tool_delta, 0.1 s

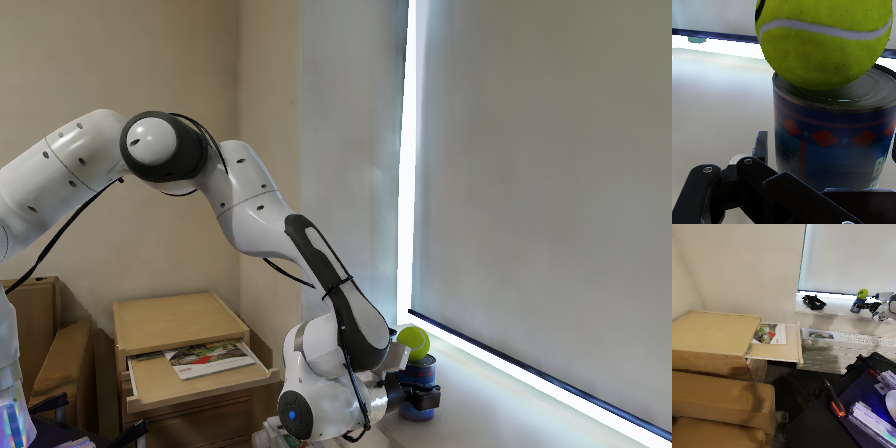R 166 422 884, 65 21 73, 75 1 -66, 90. Camera 529, 0 12 99, 100 -1 0

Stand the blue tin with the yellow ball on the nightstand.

R497500504499498500496
